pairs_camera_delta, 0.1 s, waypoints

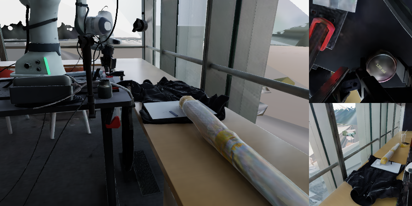R -281 -186 1257, -1 95 32, -68 -25 69, 47. Camera 357, 1 -95 -32

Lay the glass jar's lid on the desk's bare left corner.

position x=-1 y=+0 z=+0 rotation rx=+0.1 ry=+0.0 rz=+0.1 grip=-40
